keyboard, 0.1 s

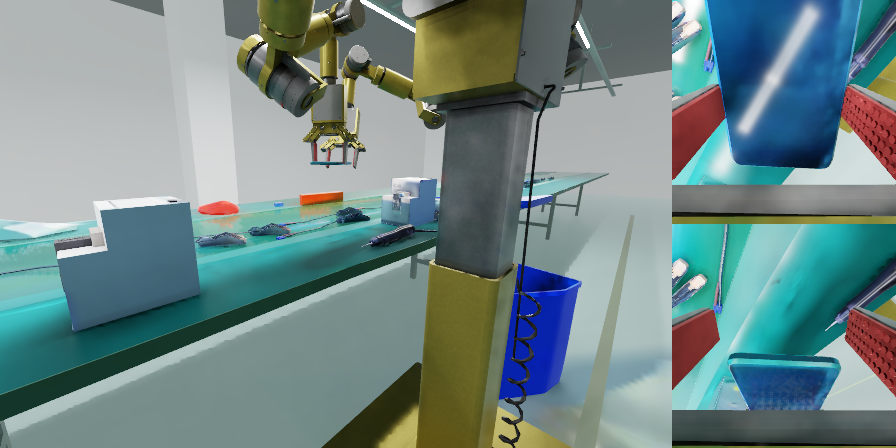R 15 21 956, -10 93 -36, 97 1 -26, 83. L -18 6 825, 0 100 1, 97 0 -26, 79. Camera 239, 0 22 98, 100 0 0

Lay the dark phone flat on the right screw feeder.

R> s1 L> x20
